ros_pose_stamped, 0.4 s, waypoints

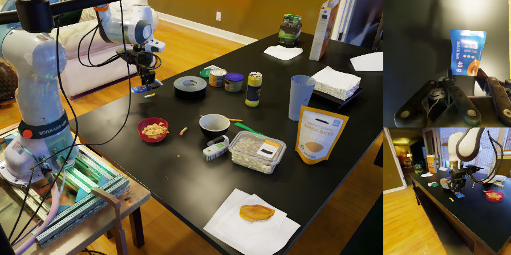R 514 147 76, -2 -1 -100, 28 96 -1, 44. Camera -312 -816 716, 63 53 -57, 65 -76 0
pose: {position: {x: 0.5135, y: 0.1469, z: 0.0762}, orientation: {x: -0.141, y: -0.990, z: 0.005, w: 0.009}}
gripper: {position: 0.0443}

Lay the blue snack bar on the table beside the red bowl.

pose: {position: {x: 0.3655, y: 0.0806, z: 0.0775}, orientation: {x: -0.014, y: -1.000, z: -0.002, w: 0.001}}
gripper: {position: 0.0046}
